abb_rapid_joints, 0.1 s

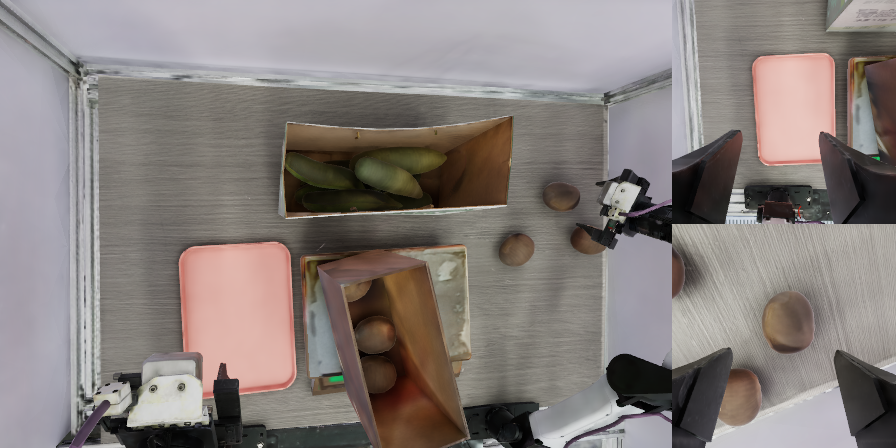R joints -22 137 137 -81 -31 -93, 482 -440 126, 32 43 -84, 93 -33 19, 84. L joints -6 86 128 -89 -3 -4, 285 289 380, 66 0 -75, 0 -100 0, 65. Camera 455 204 852, -1 -17 -99, 0 -99 17
T_ROB_R: MoveAbsJ [-22.3,136.8,137.5,-81.5,-30.7,-93.2], vmax, fine, tool0;
T_ROB_R: g_MoveTo 84.4;
T_ROB_L: MoveAbsJ [-5.6,86.4,127.6,-89.4,-3.3,-3.5], vmax, fine, tool0;
T_ROB_L: g_MoveTo 64.9;

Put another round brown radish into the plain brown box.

T_ROB_R: MoveAbsJ [-23.2,139.7,140.0,-81.4,-29.6,-93.5], vmax, fine, tool0;
T_ROB_R: g_MoveTo 85.4;
T_ROB_L: g_MoveTo 65.1;
